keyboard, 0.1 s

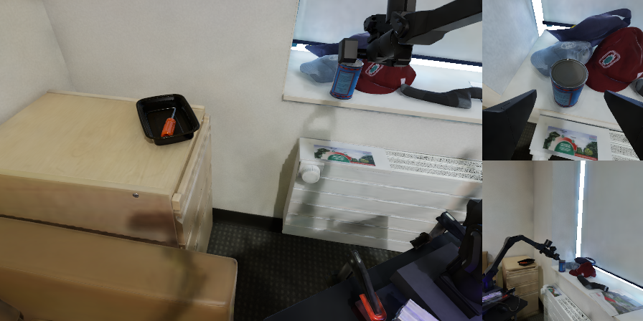R 364 293 794, -1 57 82, 100 0 2, 86. Camera 485, 3 66 75, 100 -5 0

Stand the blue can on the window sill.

esc
